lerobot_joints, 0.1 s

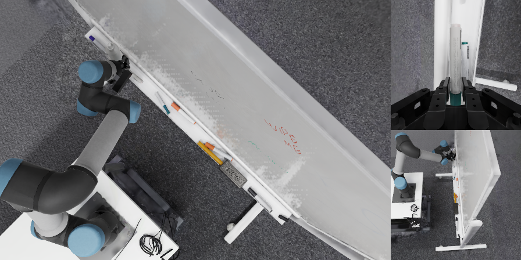R joints -154 -61 103 -150 -97 111, 553 387 76, 33 3 -94, -94 -7 -34, 18. Camera 510 -68 1471, 5 5 -100, 69 -72 0
{"j1.pos": -153.9, "j2.pos": -61.1, "j3.pos": 103.3, "j4.pos": -150.5, "j5.pos": -97.0, "j6.pos": 110.6, "grip.pos": 21}

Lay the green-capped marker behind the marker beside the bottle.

{"j1.pos": -153.9, "j2.pos": -60.7, "j3.pos": 102.9, "j4.pos": -150.5, "j5.pos": -97.0, "j6.pos": 110.7, "grip.pos": 0}
